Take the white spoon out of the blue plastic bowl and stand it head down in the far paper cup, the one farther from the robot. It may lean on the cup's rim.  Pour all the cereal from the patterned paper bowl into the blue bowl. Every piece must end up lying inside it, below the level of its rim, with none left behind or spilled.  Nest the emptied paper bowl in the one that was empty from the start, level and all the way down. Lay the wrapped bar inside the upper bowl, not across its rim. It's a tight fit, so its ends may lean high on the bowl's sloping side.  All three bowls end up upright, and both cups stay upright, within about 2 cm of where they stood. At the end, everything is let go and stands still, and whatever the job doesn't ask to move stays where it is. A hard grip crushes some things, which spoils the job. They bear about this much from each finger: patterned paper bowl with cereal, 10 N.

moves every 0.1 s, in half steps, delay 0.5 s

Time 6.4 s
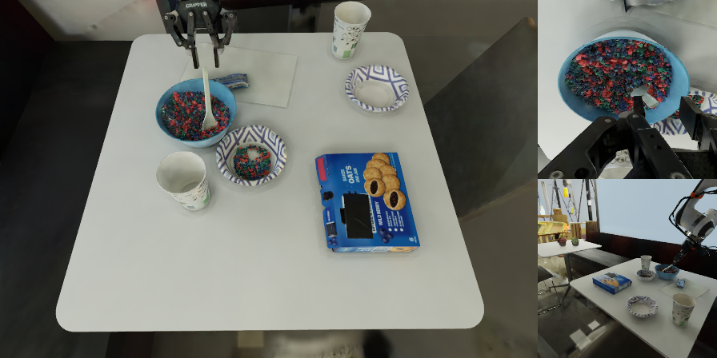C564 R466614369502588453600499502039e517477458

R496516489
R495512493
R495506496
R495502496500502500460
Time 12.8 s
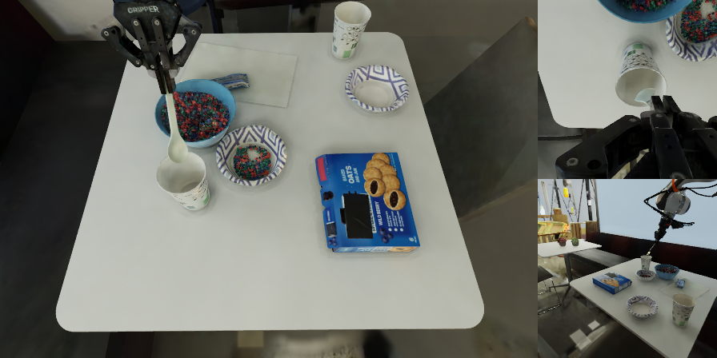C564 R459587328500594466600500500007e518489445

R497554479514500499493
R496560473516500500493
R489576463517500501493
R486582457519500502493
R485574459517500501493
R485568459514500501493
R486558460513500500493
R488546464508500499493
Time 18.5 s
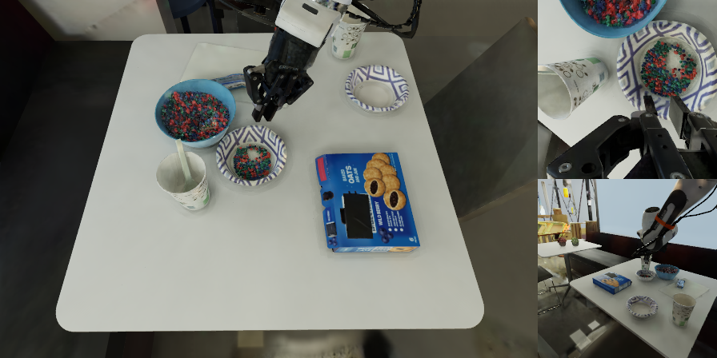C564 R495612336461588472580548537021e553495446

R494534513493492515500
R473528498495496509500
R464526491496500505500
R466524488
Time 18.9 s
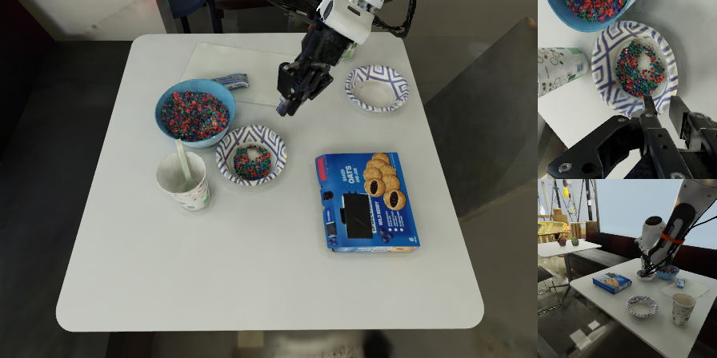C564 R506619343454582465569558544021e566499450

R476524482496500502500
R484524484
R489524485
R490522487
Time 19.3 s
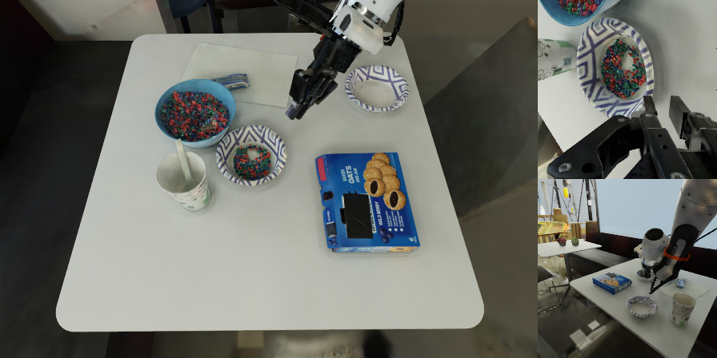C564 R509626346450577461561563547021e574506451

R489520488
R487520487
R489514488
R490510490
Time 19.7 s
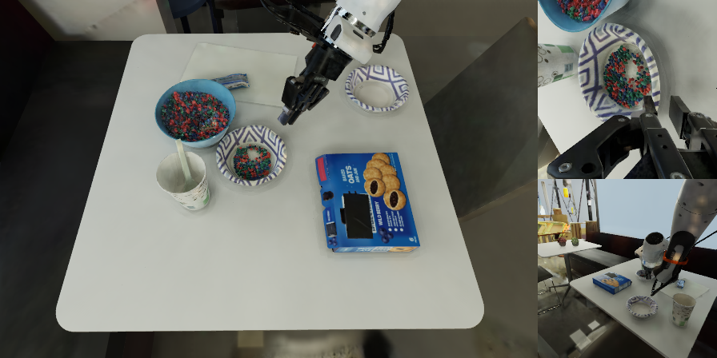C564 R506629345448576461560565547021e574510448

R494504492
R495502493
R495502496
R495502496
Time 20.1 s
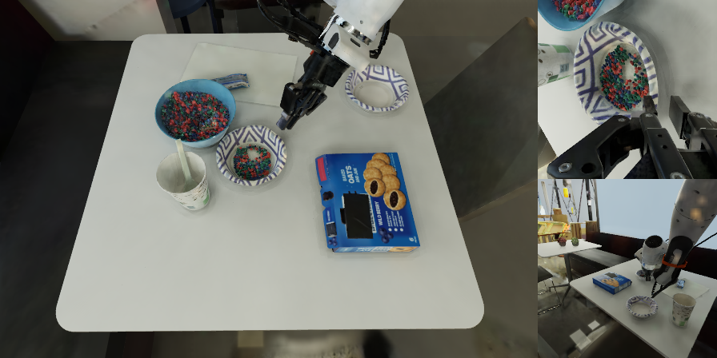C564 R505632344448576461560565547021e573513447

R494502498
R496500499
hold
hold
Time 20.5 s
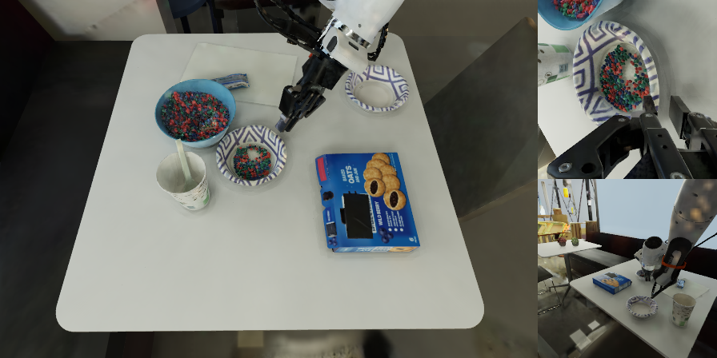C564 R504632343448576461560565547021e573514446

hold
hold
hold
hold
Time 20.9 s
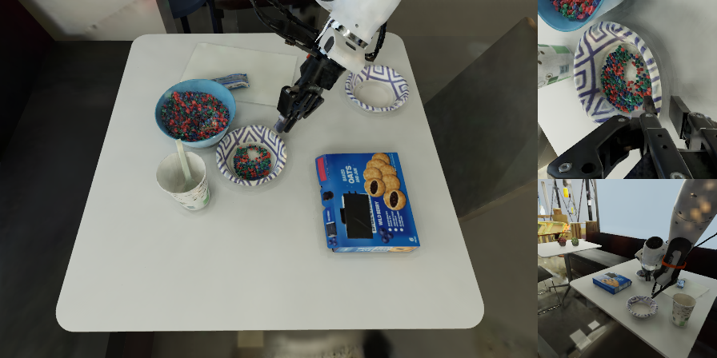C564 R503633343449576460561565546021e572514446

hold
R497508497
R492516494
R486524489
R481528485
R477530481
R480528481
R481524482
R489516485
R490514487
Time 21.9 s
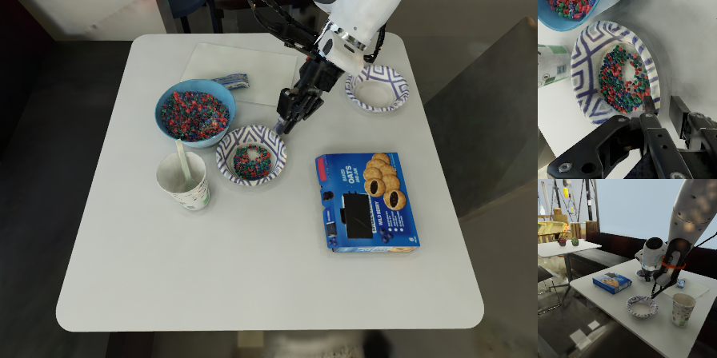C564 R503634343449576460561565546021e571515445

R490514487
R489516485
R487518487
R489514488
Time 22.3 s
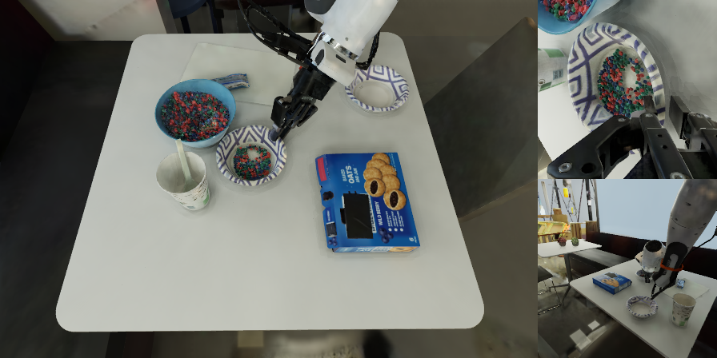C564 R500638341449576460561565546021e569518442

R492510491
R495506493
R498504496
R498504496
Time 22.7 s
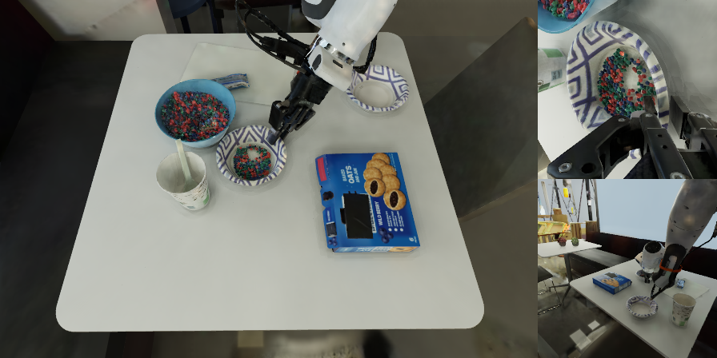C564 R499639340449576460561565545021e568519441

R498504499
R498504499500498503486
R498502499500498503486
R498500499499498502489
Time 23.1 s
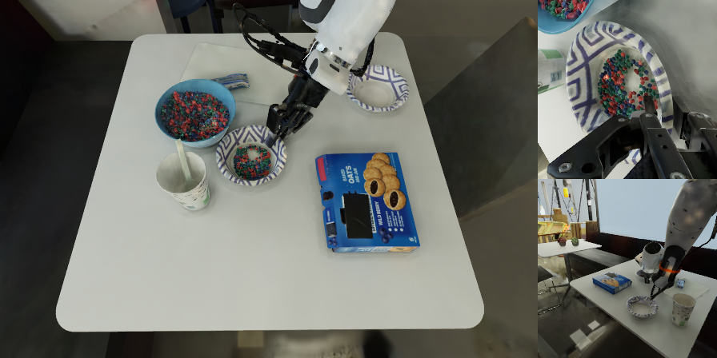C564 R498640339449576460561565545021e567521440

hold
hold
hold
R497498503
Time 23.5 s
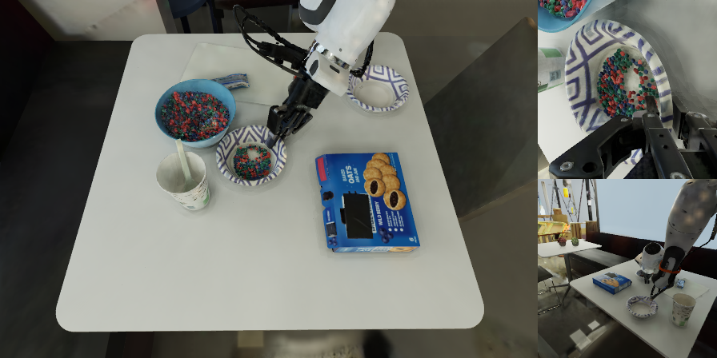C564 R498641339449576460561565546013e567521440

hold
hold
hold
hold
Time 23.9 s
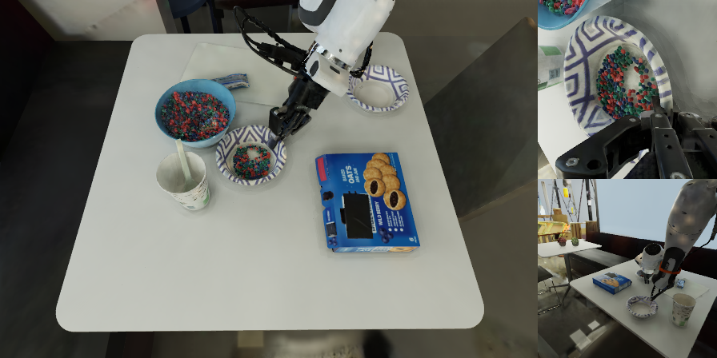C564 R498641338449576459560565546007e567522440

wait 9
R501498498501500498514
R501498498501500498514
R501498498501500498511
hold
hold
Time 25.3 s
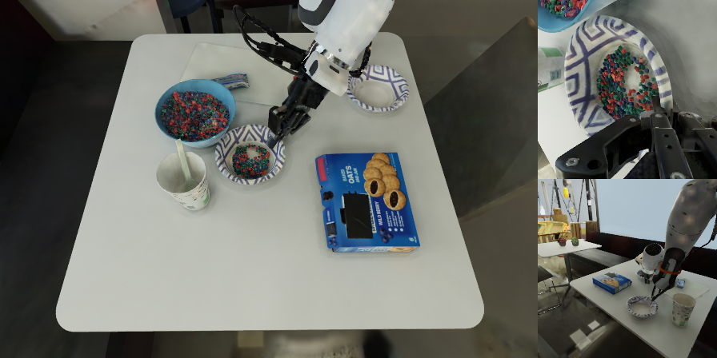C564 R498641339449575459560566546007e568522440

hold
hold
hold
hold
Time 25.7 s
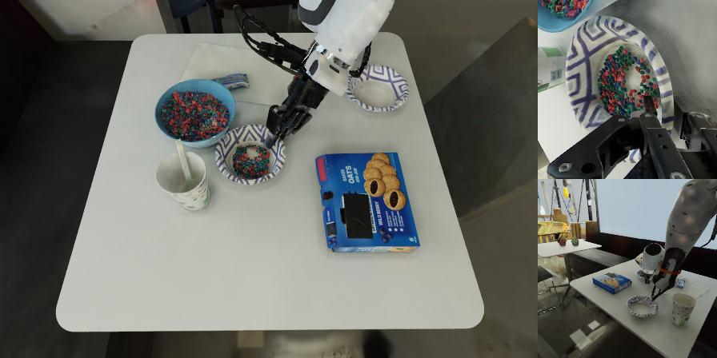C564 R498641339449575459560566546021e568522440

hold
hold
R500504503
R500504503
R502504501
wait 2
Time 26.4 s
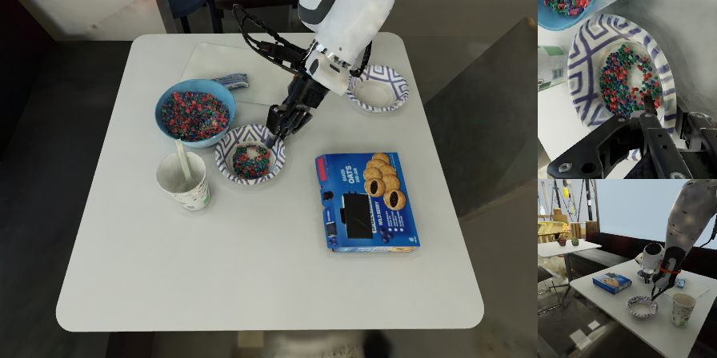C564 R498640338449575459560566546021e567521440

hold
R500500500502500501486
R498500499502500501486
R498500499502500501489
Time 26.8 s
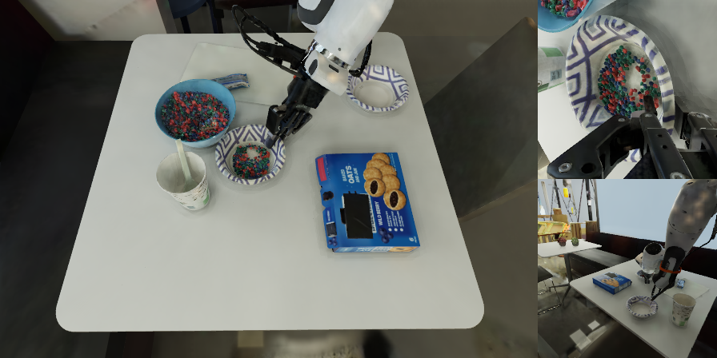C564 R498641338449576459561565546021e567521440

hold
hold
hold
hold
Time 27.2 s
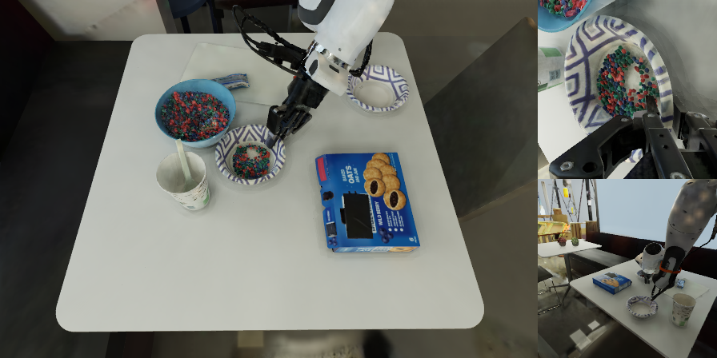C564 R498641339449576460560565546013e567521440

hold
hold
hold
hold
